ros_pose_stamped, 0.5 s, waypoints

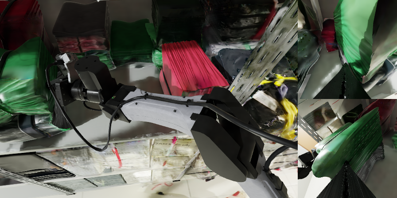R 396 257 197, 36 92 -14, 77 -38 -52, 0. L 338 478 130, 96 -26 -13, -27 -96 -2, 0. Camera 53 7 574, 57 -7 -82, -11 -99 1
right_pose: {position: {x: 0.3960, y: 0.2567, z: 0.1969}, orientation: {x: -0.715, y: -0.243, z: -0.420, w: 0.503}}
right_gripper: {position: 0.0000}
left_pose: {position: {x: 0.3378, y: 0.4775, z: 0.1302}, orientation: {x: 0.746, y: -0.107, z: 0.653, w: 0.082}}
left_gripper: {position: 0.0000}

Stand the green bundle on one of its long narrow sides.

right_pose: {position: {x: 0.3949, y: 0.2566, z: 0.2009}, orientation: {x: -0.712, y: -0.242, z: -0.423, w: 0.505}}
left_pose: {position: {x: 0.3488, y: 0.4845, z: 0.1596}, orientation: {x: 0.721, y: -0.136, z: 0.678, w: 0.051}}
